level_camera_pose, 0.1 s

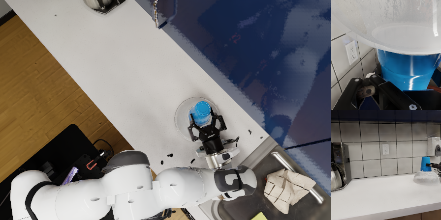R 126 1027 240, -34 -18 92, -94 -1 -35, 75. Camera 1174, -1 97 23, 100 1 0
R532757310466482592406499465075

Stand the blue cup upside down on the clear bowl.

R532758310466482592406500466074
